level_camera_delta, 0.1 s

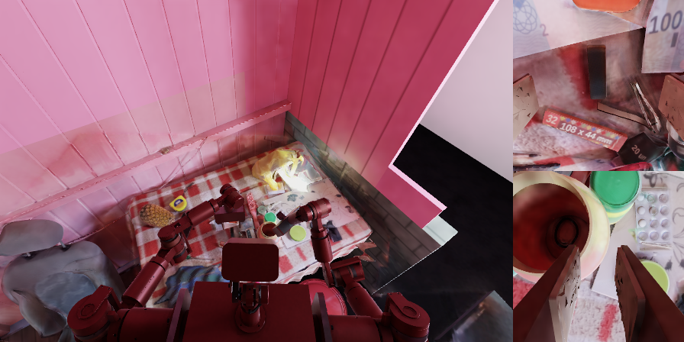R 117 1058 533, -21 93 31, 73 -6 68, 19. L -123 1162 581, 1 100 -8, 99 0 11, 73. Camera 1224, 0 78 63, 100 0 0

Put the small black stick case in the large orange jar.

R528510510497487494499 L500500500500500500501
